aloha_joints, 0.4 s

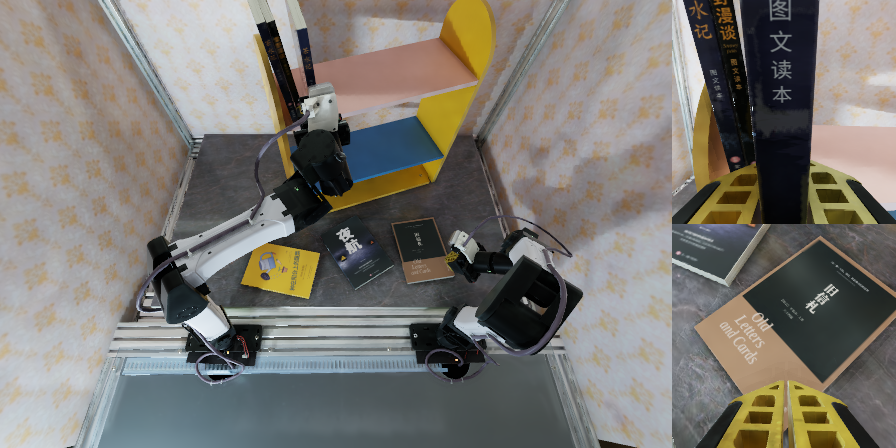R joints -41 78 38 -56 -41 -99, 202 -332 65, 36 55 -75, 83 -55 -1, 0. L joints -52 96 93 22 -69 13, 368 42 471, 96 24 12, 23 -97 8, 15. Camera -112 1 854, 48 0 -87, -1 -100 0
[-0.908, 1.676, 1.630, 0.383, -1.197, 0.230, 0.16, -0.718, 1.361, 0.665, -0.981, -0.722, -1.735, 0.00]

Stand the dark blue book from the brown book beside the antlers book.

[-0.876, 1.712, 1.588, 0.544, -1.283, 0.326, 0.00, -0.718, 1.361, 0.665, -0.981, -0.722, -1.735, 0.00]
